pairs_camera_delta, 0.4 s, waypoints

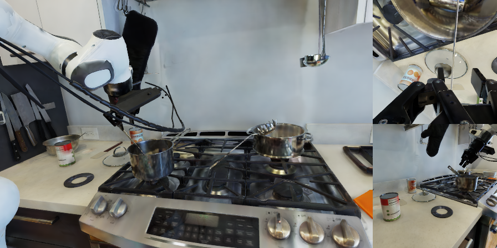R -221 1 825, -5 68 73, -72 49 -50, 41. Camera 426, -9 -96 -25

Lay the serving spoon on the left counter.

position x=+3 y=+51 z=+42 rotation rx=+2.2 ry=+1.5 rz=-0.1 grip=-1
